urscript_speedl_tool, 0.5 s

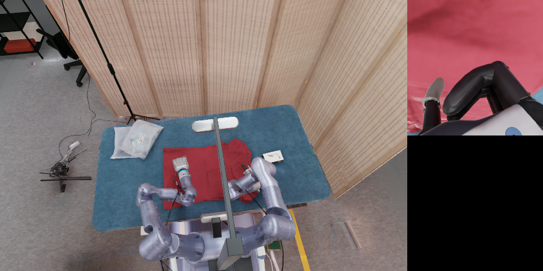R 306 1307 474, -9 99 14, 85 0 53, 92, tips -12 79 141, -17 162 140, -22 84 85, -39 81 76, -54 84 60. L -132 1299 576, 34 93 11, -31 -1 95, 98, tips 9 76 142, 17 165 139, 25 83 89, 39 87 72, 55 88 60. Camera 1376, -2 85 53, 100 2 0

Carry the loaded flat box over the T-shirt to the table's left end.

speedl(in_tool([0.175, -0.107, 0.024, 0.13, 0.02, -0.76]), a=5) # right
rq_move(72) # right
set_thumb([0.000, 0.000, 0.000]) # right
set_index([0.000, 0.000, 0.000]) # right
set_middle([0.000, 0.000, 0.000]) # right
set_ring([0.000, 0.000, 0.000]) # right
set_little([0.000, 0.000, 0.000]) # right
speedl(in_tool([0.000, 0.000, 0.000, 0.00, 0.00, 0.00]), a=5) # left
rq_move(2) # left
set_thumb([0.000, 0.000, 0.000]) # left
set_index([0.000, 0.000, 0.000]) # left
set_middle([0.000, 0.000, 0.000]) # left
set_ring([0.000, 0.000, 0.000]) # left
set_little([0.000, 0.000, 0.000]) # left
